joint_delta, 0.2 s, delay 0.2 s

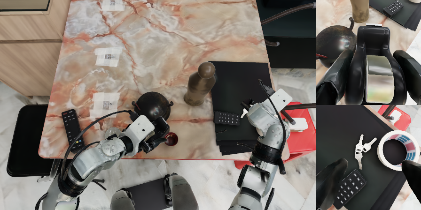R joints -33 -45 -34 18 94 62 -90, 272 -411 440, 21 -47 -86, -90 -43 1, 74. L joints -61 30 -35 -14 -65 73 -1, 295 -65 468, 31 -71 -63, -91 -41 1, 57. Camera 144 -33 1080, 35 -9 -93, -25 -97 0

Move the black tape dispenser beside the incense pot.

R500500500500500500500501 L356258333829640350382460
